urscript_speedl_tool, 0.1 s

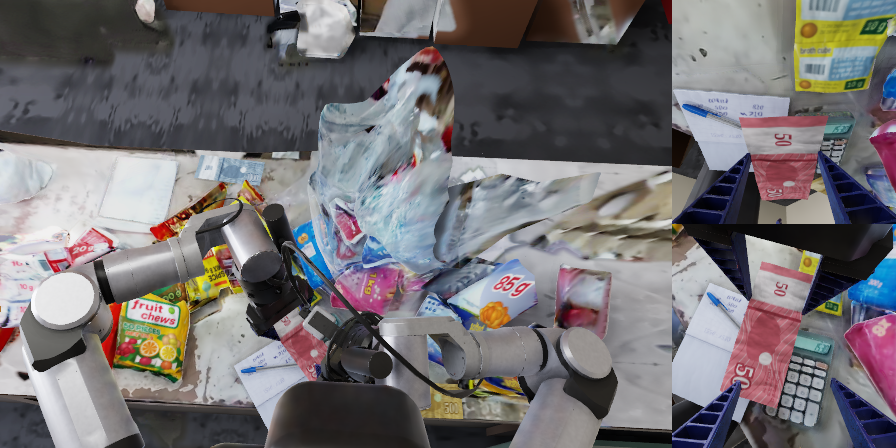R -2 987 209, -42 87 28, 56 0 83, 84. L -81 1015 255, 15 97 -21, 78 1 63, 64. Camera 1100, 1 91 42, 100 -1 0

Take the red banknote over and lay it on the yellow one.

speedl(in_tool([0.000, 0.000, 0.000, 0.00, 0.00, 0.00]), a=5) # right
rq_move(46) # right
speedl(in_tool([-0.035, 0.014, 0.007, -0.12, -0.01, -0.39]), a=5) # left
rq_move(123) # left
